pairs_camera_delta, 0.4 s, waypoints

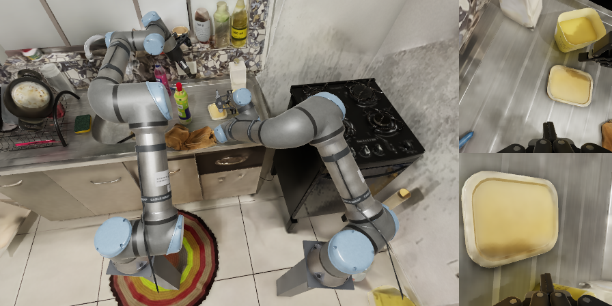R -4 -272 1370, -20 -9 98, -20 -97 -13, 1. L -203 -399 1262, 40 50 77, 48 60 -64, 1. Camera 1159, 1 -56 -83

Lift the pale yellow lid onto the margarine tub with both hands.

R: position x=+2 y=+2 z=+2 rotation rx=+0.4 ry=-0.1 rz=-0.7 grip=-1 | L: position x=+0 y=+0 z=+0 grip=-1
